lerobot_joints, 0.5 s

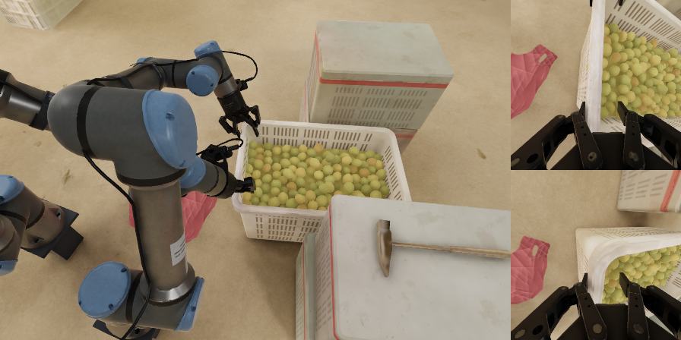R joints -76 -115 -92 -79 66 0, 607 -175 282, -3 -48 -87, 51 -76 40, 56. L joints -148 -111 -111 -22 106 -81, 412 -288 284, 49 -12 -86, 51 -76 40, 56. Camera 42 -585 1073, 48 32 -82, 56 -83 0
{"right_j1.pos": -75.7, "right_j2.pos": -114.7, "right_j3.pos": -91.7, "right_j4.pos": -79.4, "right_j5.pos": 65.6, "right_j6.pos": 0.0, "right_grip.pos": 64, "left_j1.pos": -148.5, "left_j2.pos": -110.6, "left_j3.pos": -110.8, "left_j4.pos": -22.1, "left_j5.pos": 105.6, "left_j6.pos": -80.6, "left_grip.pos": 64}

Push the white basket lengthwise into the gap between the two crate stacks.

{"right_j1.pos": -76.4, "right_j2.pos": -114.8, "right_j3.pos": -91.8, "right_j4.pos": -78.9, "right_j5.pos": 65.3, "right_j6.pos": -0.6, "right_grip.pos": 64, "left_j1.pos": -148.5, "left_j2.pos": -110.7, "left_j3.pos": -110.8, "left_j4.pos": -22.2, "left_j5.pos": 105.5, "left_j6.pos": -80.6, "left_grip.pos": 64}
